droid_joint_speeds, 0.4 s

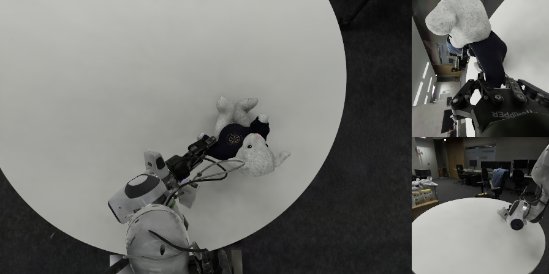R joints -28 31 24 -136 -126 111 58, 551 -185 92, 53 -76 -37, -37 18 -91, 49. Camera 419 -162 1243, 13 0 -99, -4 -100 0

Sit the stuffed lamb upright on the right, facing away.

[0.05, 0.13, -0.07, 0.04, -0.09, -0.12, 0.07, 0.89]
